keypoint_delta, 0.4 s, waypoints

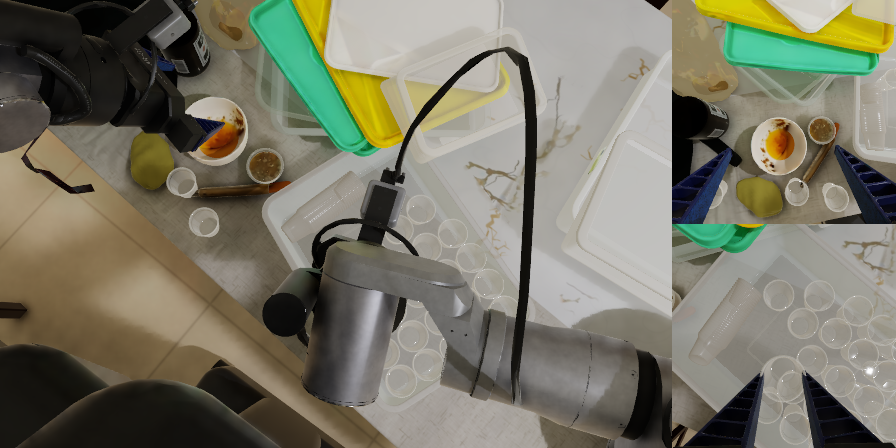R 47 720 124, 12 91 41, 96 0 -28, 40. L -179 643 317, 44 82 36, 64 -1 -77, 103. Camera 821, 0 97 23, 100 0 0

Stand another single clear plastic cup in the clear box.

R488516506498499498491499508
